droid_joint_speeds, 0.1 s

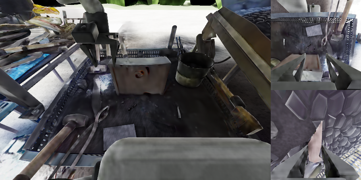R joints -102 69 -107 -45 31 13 -50, 397 -691 771, 33 -39 -86, 54 -67 51, 39. L joints -129 32 -127 -67 64 -89 -99, 353 167 802, -27 0 -96, 0 100 0, 60. Torso joints 257. Base. Camera 66 60 977, 68 1 -73, 1 -100 -1

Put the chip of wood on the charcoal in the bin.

[-0.04, 0.02, 0.06, 0.02, 0.02, 0.00, 0.11, 0.25, 0.00, 0.00, 0.00, 0.00, 0.00, 0.00, 0.00, 0.33, 0.000, 0.000, 0.000, 0.00]
